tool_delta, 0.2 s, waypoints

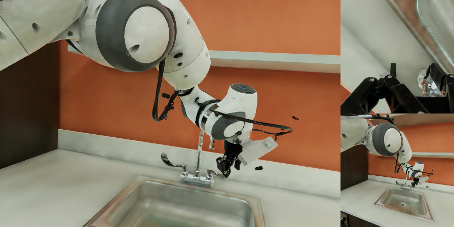R 247 310 786, 13 89 45, -81 36 -47, 50. Camera 402, 1 15 99, 100 -7 0

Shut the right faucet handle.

R495480512501500492499
